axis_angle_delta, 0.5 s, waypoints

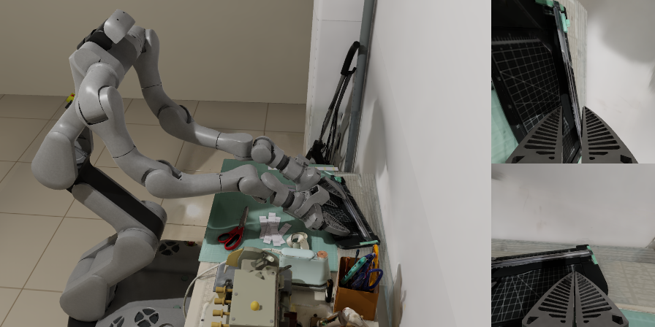R 760 -130 31, 81 10 -58, 13 -99 0, 0. L 740 15 55, 82 -3 -57, 57 0 82, 33. Camera 571 -1553 1266, -9 82 -56, 99 10 0

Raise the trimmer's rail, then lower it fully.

right position: -0.1 -0.1 -0.2; rotation: 0.00 0.99 -0.12 0.6
left position: 2.2 1.2 -0.6; rotation: 0.91 -0.23 0.34 0.8; gripper: 3.4
